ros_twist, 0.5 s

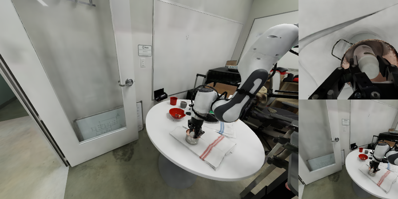R 552 193 54, 0 0 -100, -94 34 0, 36. Camera 345 728 577, 72 -53 -45, -59 -81 1

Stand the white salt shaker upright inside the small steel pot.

twist: {linear: {x: -0.002, y: 0.000, z: 0.005}, angular: {x: 0.00, y: -0.01, z: 0.00}}
gripper: {position: 0.048}
